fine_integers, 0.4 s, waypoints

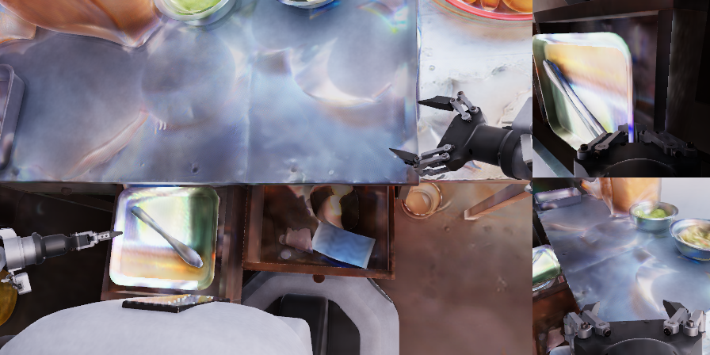R 389 -247 397, 41 71 -57, 87 -50 0, 90. L 217 427 143, 29 -62 -73, 0 76 -65, 10. Camera 152 -203 1059, 22 26 -94, 6 -97 -25
38935,-24688,39655,-21134,-12225,-11039,8958,21688,42691,14254,-1444,26838,-9934,951

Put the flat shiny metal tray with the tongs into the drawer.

38930,-24711,39645,-21134,-12222,-11030,8946,21265,42731,12675,-1465,26957,-9936,0
